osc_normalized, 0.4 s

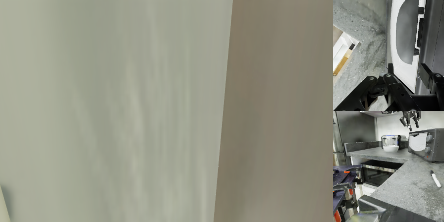R 598 125 210, 42 2 -91, 91 5 42, 46. Camera -134 547 546, 64 -60 -47, -68 -73 0

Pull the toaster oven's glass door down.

[0.002, 0.000, -0.002, 0.000, 0.000, 0.000, -0.04]
